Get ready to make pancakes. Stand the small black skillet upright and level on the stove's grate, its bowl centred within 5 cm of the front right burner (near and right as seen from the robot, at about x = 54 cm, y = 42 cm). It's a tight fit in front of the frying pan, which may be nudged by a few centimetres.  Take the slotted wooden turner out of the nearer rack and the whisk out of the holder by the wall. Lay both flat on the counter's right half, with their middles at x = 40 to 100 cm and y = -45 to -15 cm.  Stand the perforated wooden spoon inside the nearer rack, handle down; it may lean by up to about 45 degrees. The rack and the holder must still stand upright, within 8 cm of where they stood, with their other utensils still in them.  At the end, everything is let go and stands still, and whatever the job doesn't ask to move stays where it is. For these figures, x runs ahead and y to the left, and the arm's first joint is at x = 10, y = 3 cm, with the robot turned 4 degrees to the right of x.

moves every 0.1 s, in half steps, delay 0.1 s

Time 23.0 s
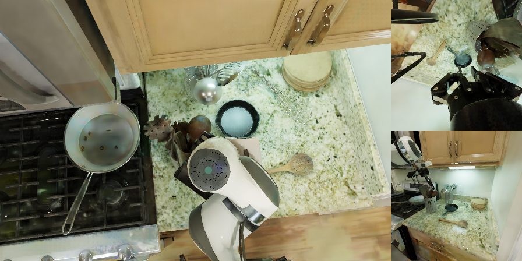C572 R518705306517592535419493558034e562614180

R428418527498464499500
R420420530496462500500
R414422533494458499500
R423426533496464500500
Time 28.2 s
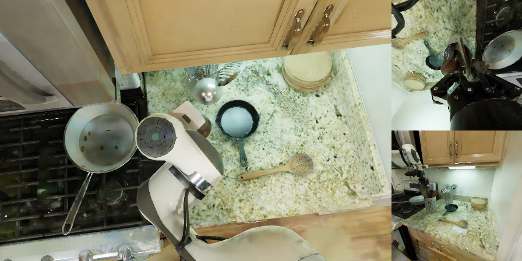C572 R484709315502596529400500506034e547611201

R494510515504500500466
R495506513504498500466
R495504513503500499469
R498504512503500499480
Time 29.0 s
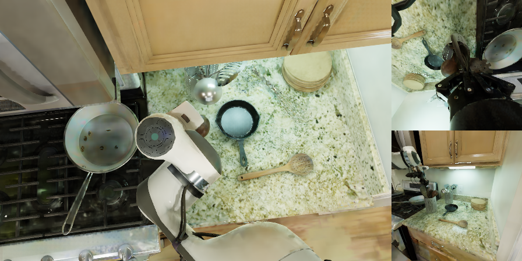C572 R484711316502595530400500507007e545611202

R500498504
hold
hold
R504500502
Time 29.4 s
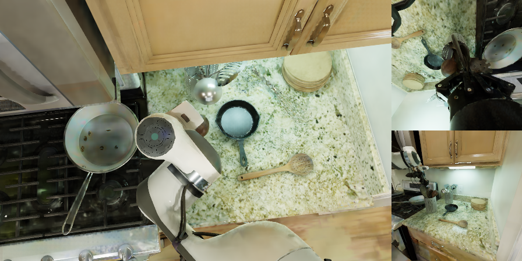C572 R483711316502595531400500506007e545611202

R504490502
R501482503
R497464501
R495448502
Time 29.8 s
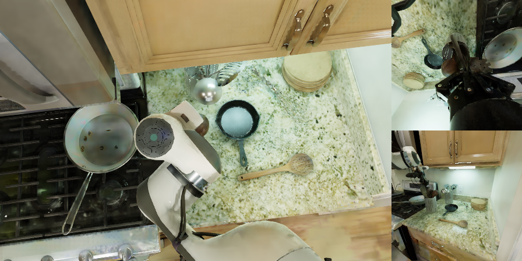C572 R483710317502595531400500506007e545611202

R496452498
R498462492
R500474487
R503482486
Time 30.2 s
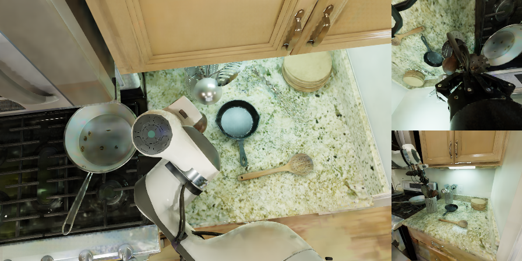C572 R482706319502594533400499506007e545611202

R503484486
R504486488
R503490490
R503496495
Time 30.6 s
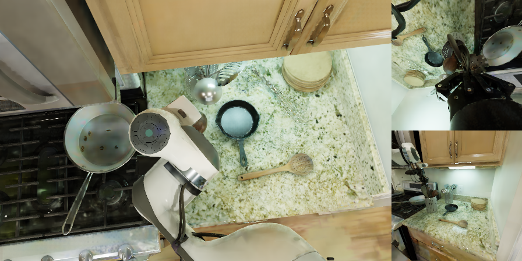C572 R482704317502595532400500506007e546611202

R504500497
R504502500
R504504502
R502504501
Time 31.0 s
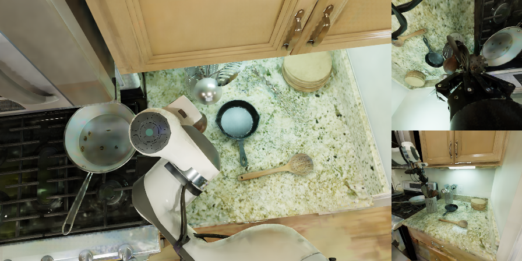C572 R482704317502595531400500507007e547611201

hold
hold
hold
R500504500
R500504500
R500504500
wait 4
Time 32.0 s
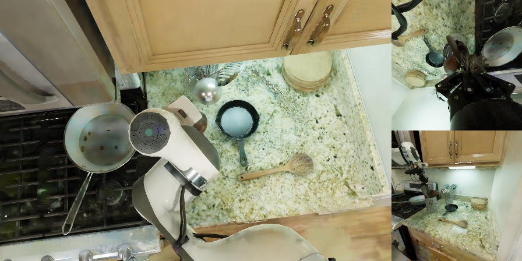C572 R483704317503595531400501507007e547611201

hold
R496470500
R491442500
R488408496503500504494
R488384493504502505494
R491372486506506506494
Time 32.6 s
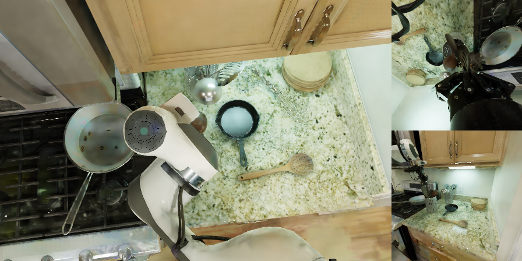C572 R481698317502595532400500506007e548611200

R495370484507508504494
R499370481509512505494
R500374479509514505494e541510488
R502374480507518504494e530508491
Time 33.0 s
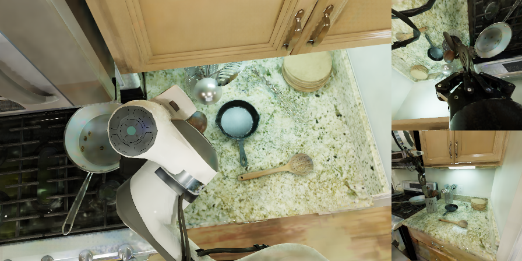C572 R479680315501593537401498510007e553612197

R502376480507520504494
R500372484504524505494
R499368488503528506494
R502362492499532506494
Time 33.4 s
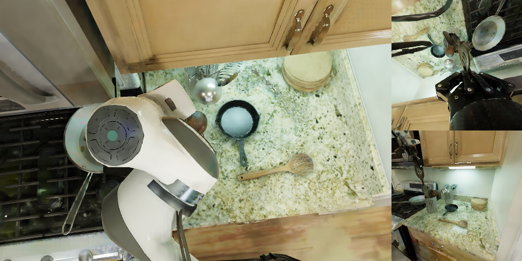C572 R479661312503591541402494520007e556612195

R504356493495534509494
R518364487487532502494
R530374482480528496494
R543432475477514483494e445490527
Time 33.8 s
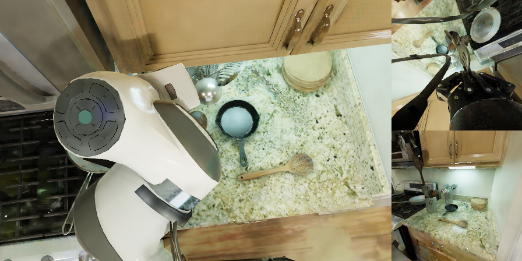C572 R483642310507591540407492535007e553611195

R549484472475498475494e467496523
R545518476478490474494
R550542479478484472494
R554556477480480473494
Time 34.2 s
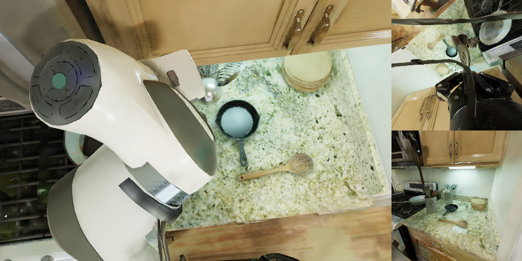C572 R490638306519593530408506539007e549610196

R551566473480476473494
R550576470480474473494
R550582466479472475494
R551586464479472475494
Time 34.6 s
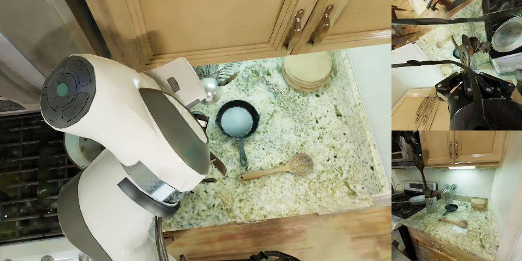C572 R497647304530592525407522530007e550611196

R551588464480472478494
R549590463480472478494e559518505
R549592463480472478494e559518505
R537568470483478484494
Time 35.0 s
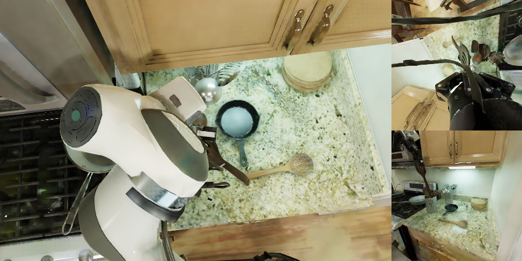C572 R503660300540589522409537518007e554612196

R533568468483478484494
R533572468482476483494
R539582466480474478494
R530564473483478484494
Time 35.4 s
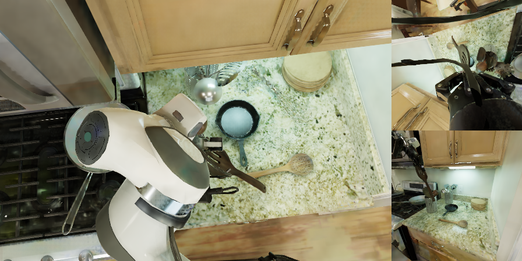C572 R509670296547586520412547508007e558613195

R531566471483478484494
R534568471482476483494
R540578467479474480494
R544586465478474477494
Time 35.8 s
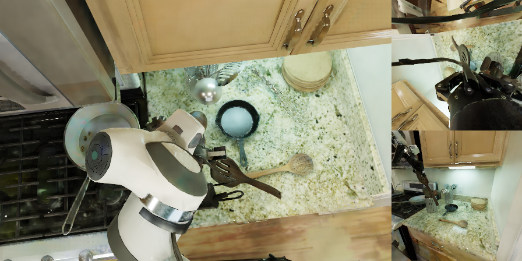C572 R513680292555582518417556497007e560614195

R545590463478474477494
R544590465478474477494e533514515
R531566476483480486494e530514516
R529566475483480486494
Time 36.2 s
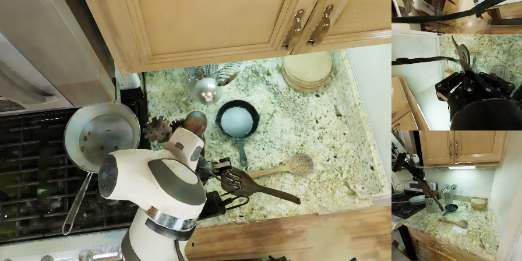C572 R520692287564575517427566485007e561614195

R530568473481478485494
R535578469478476481494
R524562477482480488494
R523568478482480488494
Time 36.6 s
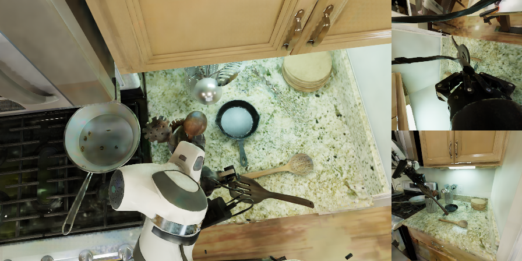C572 R526701283570569517435572475007e562615196

R525572479480478487494
R530584478477476483494
R523572483480480487494
R523574483481478485494e496502525
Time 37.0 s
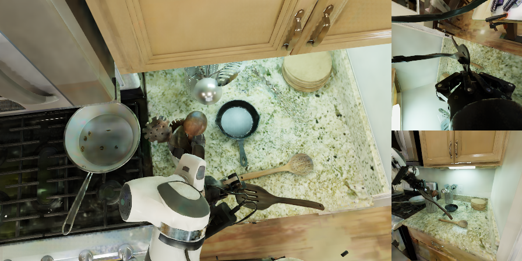C572 R531710279574565518443574464007e563615197

R525576484479478484494e488500527
R531586480478476481494
R525574484481480485494
R527576483481480485494
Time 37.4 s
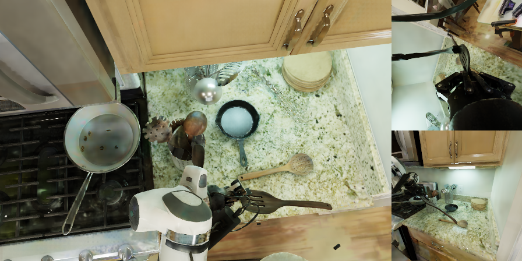C572 R536721276578560519453576454007e561615199

R529578484479478484494
R536584483476476480494
R527568487479480484494
R530568491477482483494
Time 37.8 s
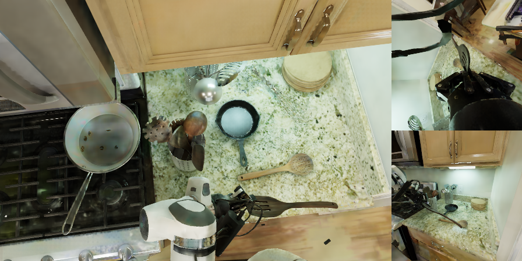C572 R541731273580556522463574444007e556613202

R531572496474482481494
R537578499472480480494
R540582510469482477494e263492518
R540582522468482476494
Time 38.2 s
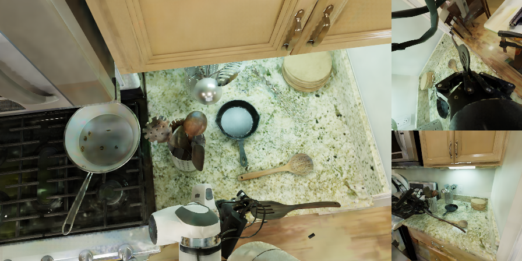C572 R546743271581554522472568433007e543612205

R541574529469486474494
R537572536471490473494e171586507
R529566543475492475494e210606516
R524556552481492476494
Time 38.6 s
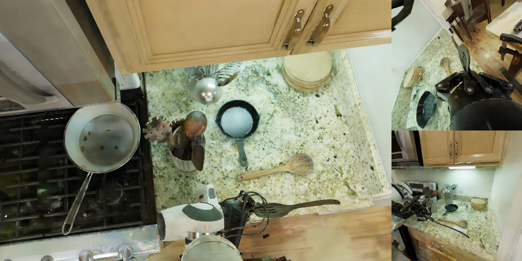C572 R550756270583554517480557420007e512614207

R519538553488492480494
R511536542493494487494
R505534532497498494494
R500530525
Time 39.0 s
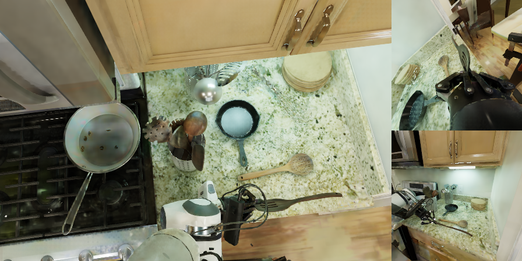C572 R553763274587547517488553416007e487626210

R495526522
R491520520
R490518519
R491518518
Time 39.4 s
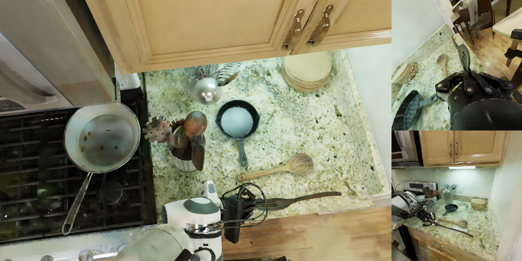C572 R554767275587546517490552415007e481631213

R491520518
R491516518
R491510518
R491504518
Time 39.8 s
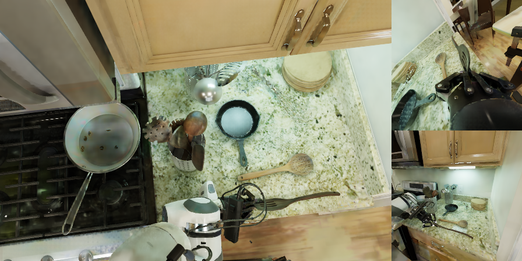C572 R554769275587546517490551415007e479634214

R491502518
R490502515503504504494
R491500513
R495500509
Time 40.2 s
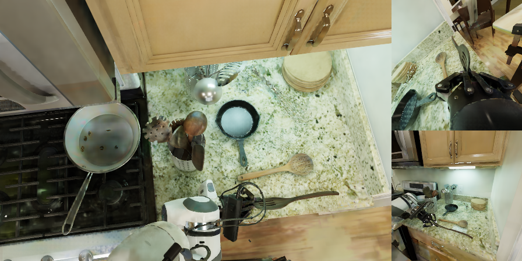C572 R553770276587546517489552416007e479635214

R498500504
R502500501
hold
hold
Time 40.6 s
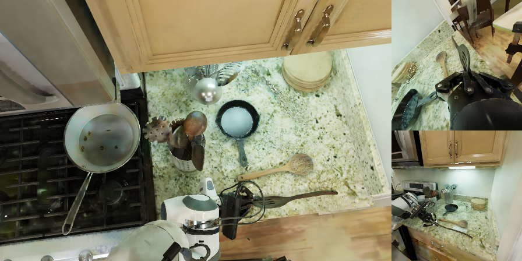C572 R553770277587547516488552416007e478635214

hold
hold
R500498500500500500520
R500498500500500500520
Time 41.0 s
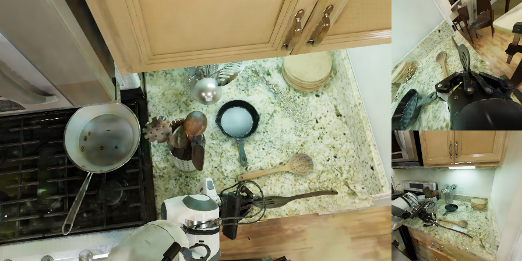C572 R553770277587547516488552415007e479635215

R500498500500500500518
R500498500500500500509
hold
hold
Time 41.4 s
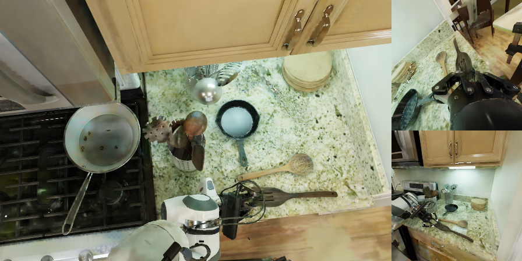C572 R553770277587547516488552415026e479635214

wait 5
R478482495
R455464491
R435448481501504503506
R422438472500508504506
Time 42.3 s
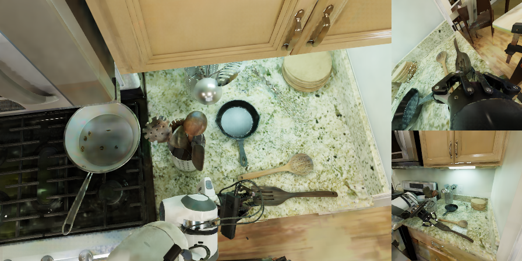C572 R550768277587547516488552416027e480633213

R430448449498520512500
R440460429496532520500
R460472419493542526500
R474480413494546528500e601438489
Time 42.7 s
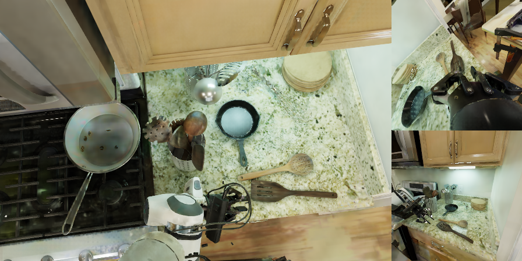C572 R540762272586551508477552418033e488625208

R485480410496546529500e621436490
R493478408497546530500
R496472411501544532500
R496468418503544536500
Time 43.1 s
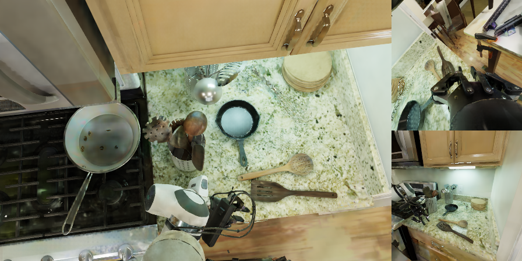C572 R539759263578562489453546425033e502617207

R494466431507546538500
R494464447510544540500
R495464472512544541500e776502469
R493464492515544540500e745518459
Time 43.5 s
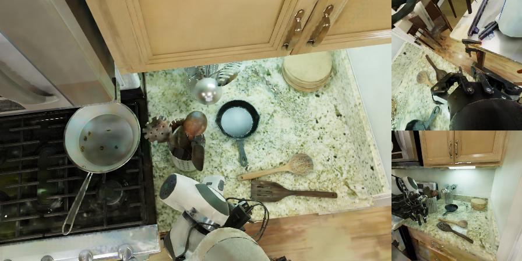C572 R539755256563573475431539439033e529611206

R491464518517546536500
R491464538517546532500
R495464561518544526500
R497466573515546522500
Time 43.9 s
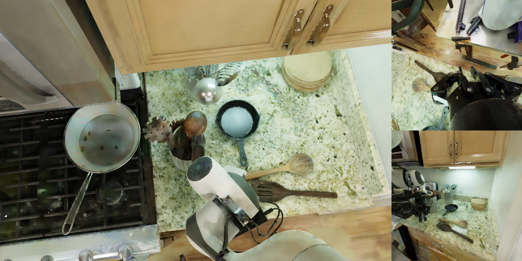C572 R538750259540586469412526459033e555613201

R496470580514546521500
R497474585515546522500e527512508
R496480587518546521500e527512510
R495482586517544523500
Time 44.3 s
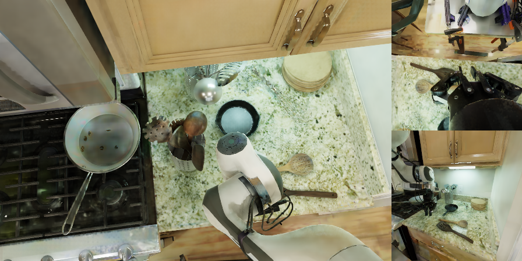C572 R539746271520593468403515482033e562615200

R496486584517544523500
R496490584519544524500
R498496583520546522500
R499500581520546522500
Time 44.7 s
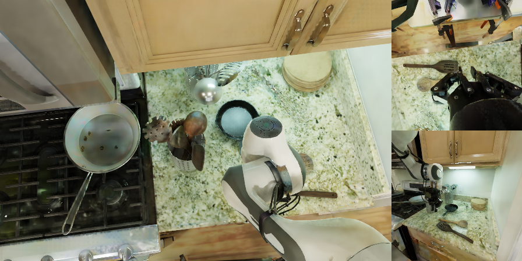C572 R540744284501597475400502505033e566617201

R500504580521546520500
R502508581521546520500
R503514579521546520500
R505518580521546520500
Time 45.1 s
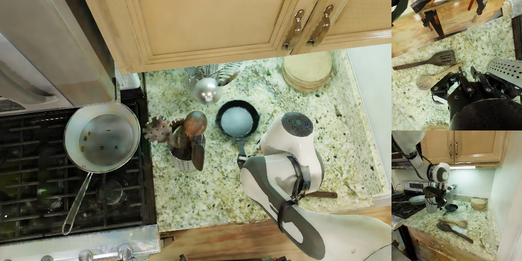C572 R543745296485598489404489526033e571620201

R506522581522546519500
R506524581522546519500
R507528583522546519500
R507530583520546518500
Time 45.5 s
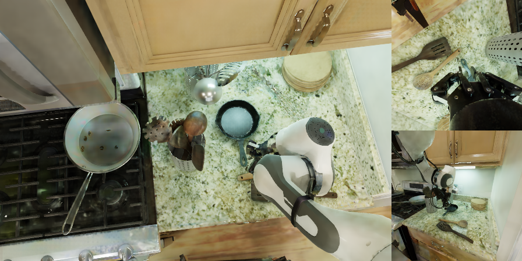C572 R547748308475597506414475545033e576623204

R508532582518544517500e521528545
R506530574515540515500e516526547
R502526564512534511500
R498522554509528509500
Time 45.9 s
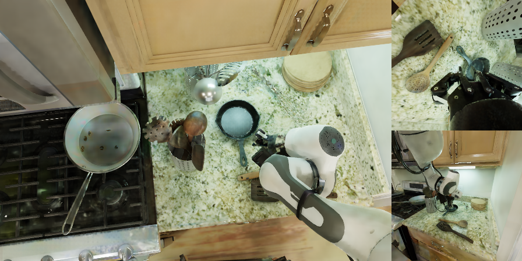C572 R551752320471593522428463558033e580628208

R496518546508524507500
R493514537506520506500
R490512531504516505500
R488510526502514505500
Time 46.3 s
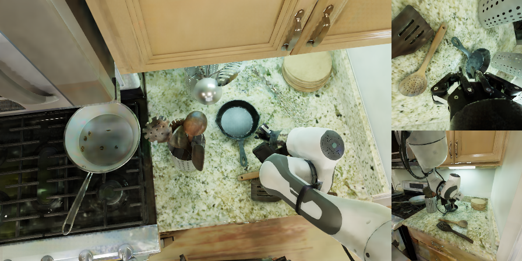C572 R553755326471591530436458564033e582630212

R489508524502512505500
R489508524503512504500
R488508523503512504500
R485508519501510503500
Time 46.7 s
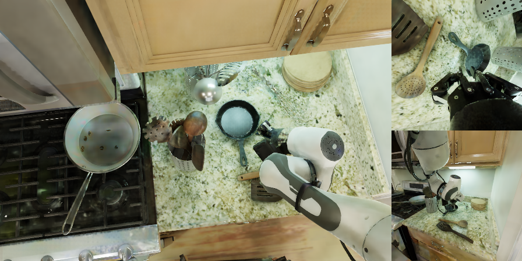C572 R554756329471590534440456567033e582632214

R483506514499506502500
R482502508
R483500507
R482500504
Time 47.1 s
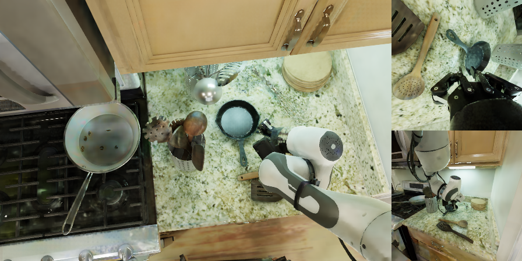C572 R555757330472589535442455568033e582632216

R482502504
R485502503
R490500501
hold
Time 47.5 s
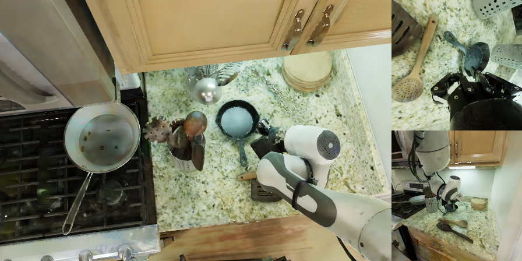C572 R553757331471589535443455569033e581632217

hold
hold
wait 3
R493524505
R484548512
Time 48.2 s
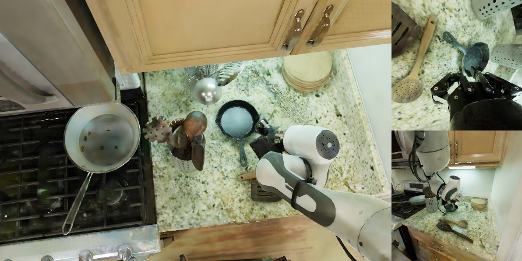C572 R552757331472589535443455569033e581633218

R476562519
R471566525
R475556525
R483546523
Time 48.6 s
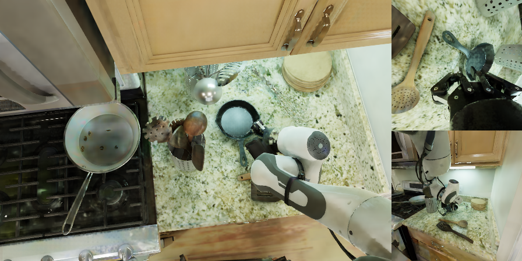C572 R550765332472590535443456569033e580635224

R487538520
R491534518
R491524513
R493516510
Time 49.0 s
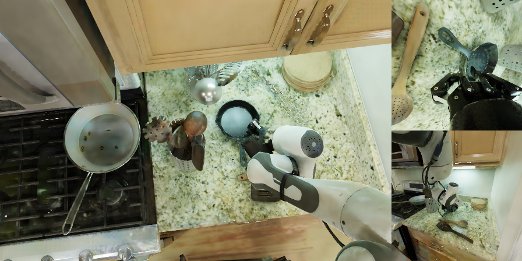C572 R548770335472590535443456569033e580639228

R494510506501498503468
R496508503502498501468
R496508503502498501471
R497506501499498502481
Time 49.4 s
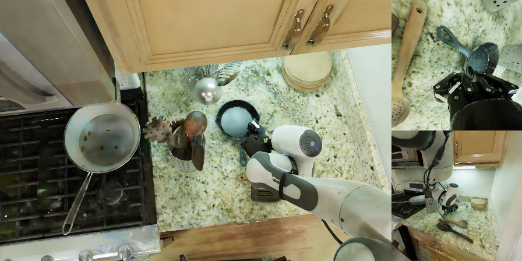C572 R548771336472589535443455569014e580640230

R497504501499500502491
R497506496499498502494
R497506494497498501494
R497506494497498501494
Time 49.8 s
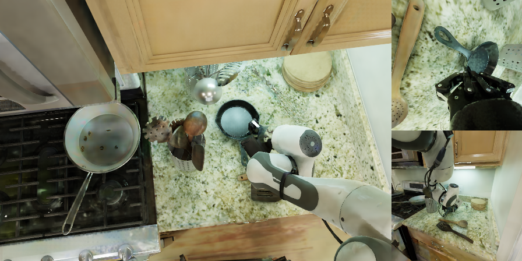C572 R548771336472589536443454569006e581640230

R497506494
R497506494
R497506494
R497506494
R497492494
R497478494
R497452494
R498426495
R499430497
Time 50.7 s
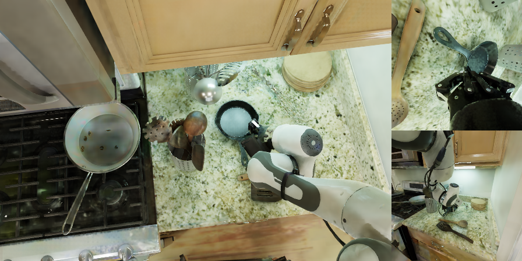C572 R547770336470589534443455569006e582640229

R504438502
R505450503505500496495
R503456504505500496495
R501458503505500496495
